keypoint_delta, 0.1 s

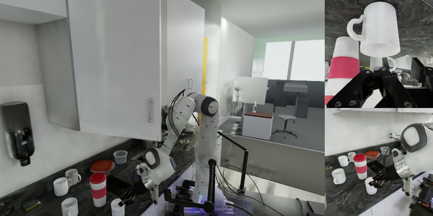R -212 700 876, -78 63 -2, 2 0 -100, 40. Camera 817, 0 22 98, 100 0 0

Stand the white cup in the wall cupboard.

R486519499499500504500500495
